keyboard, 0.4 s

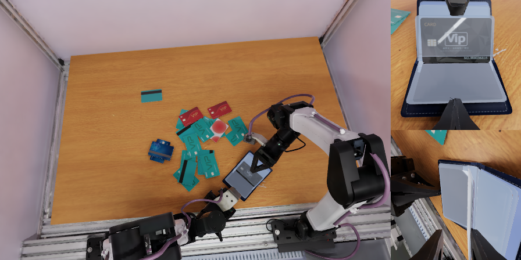R 188 798 157, -50 70 -50, 50 71 49, 25. L 113 848 84, 65 42 63, 70 -1 -71, 0. Camera 864, -2 94 34, 100 2 0

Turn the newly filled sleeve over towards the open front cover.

R> a11 r7 s12 x1
